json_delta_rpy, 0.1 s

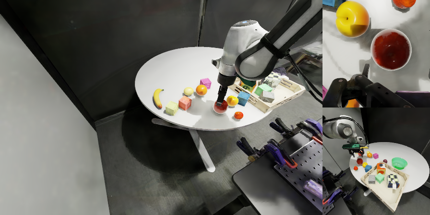R 492 76 88, -1 -2 -100, -63 78 -1, 88. Camera 162 530 574, 64 -25 -73, -43 -90 -8

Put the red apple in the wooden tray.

{"arm": {"position": {"x": 0.1, "y": -2.5, "z": -9.1}, "rotation": {"roll": 0.0, "pitch": 0.0, "yaw": 1.1}}}
